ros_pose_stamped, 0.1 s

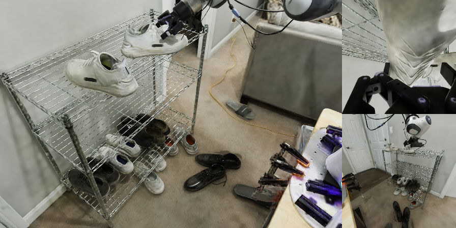R 835 -50 221, 38 75 -54, -89 45 0, 88. Camera 200 664 647, 44 -58 -69, -78 -62 2
pose: {position: {x: 0.8355, y: -0.0504, z: 0.2206}, orientation: {x: -0.462, y: 0.746, z: 0.253, w: 0.409}}
gripper: {position: 0.0878}

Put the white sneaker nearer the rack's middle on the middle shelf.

pose: {position: {x: 0.8422, y: -0.0490, z: 0.2179}, orientation: {x: -0.453, y: 0.753, z: 0.247, w: 0.408}}
gripper: {position: 0.0875}
